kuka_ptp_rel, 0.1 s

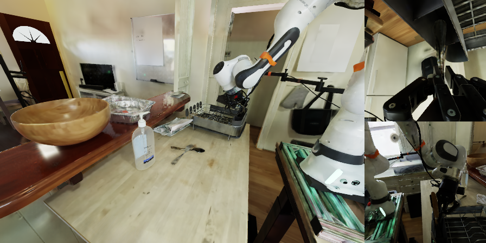R joints -37 7 18 -134 -52 108 142, 338 -299 215, -51 -58 -63, 76 -65 -2, 13. Camera 395 611 464, 34 -84 -43, -92 -40 4

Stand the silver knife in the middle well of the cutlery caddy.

PTP_REL {A1 0.01, A2 0.51, A3 -0.15, A4 -0.08, A5 -0.35, A6 0.35, A7 0.55}
GRIP(0.2)
